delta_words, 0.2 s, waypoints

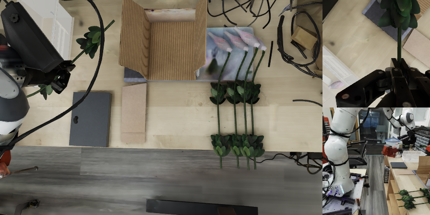R -321 597 180, 20 94 29, 60 12 -79, 7. Camera 865, -15 98 12, 99 15 0

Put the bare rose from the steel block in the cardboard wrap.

R right 49 up 10 near 37 tipaway 8 cw 24 tipleft 8 close 1
